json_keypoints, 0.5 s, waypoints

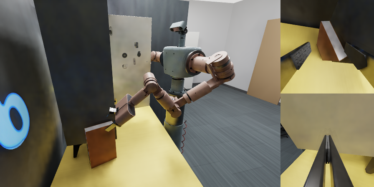R 316 -268 231, -17 96 -21, 98 18 -1, 0. L 613 245 307, 62 -37 -69, -22 -93 31, 80. Camera 675 925 722, -33 -88 -34, -94 35 0
{"right": {"points": [337.3, -383.2, 256.4, 306.6, -269.6, 231.0, 326.3, -266.1, 230.8]}, "left": {"points": [538.6, 289.9, 390.0, 602.0, 198.6, 322.5, 623.7, 291.2, 291.7]}}

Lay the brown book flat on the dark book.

{"right": {"points": [337.4, -383.0, 256.3, 306.3, -269.5, 230.8, 326.7, -265.8, 230.6]}, "left": {"points": [612.5, 266.9, 397.3, 682.5, 178.0, 332.9, 671.2, 264.0, 281.1]}}
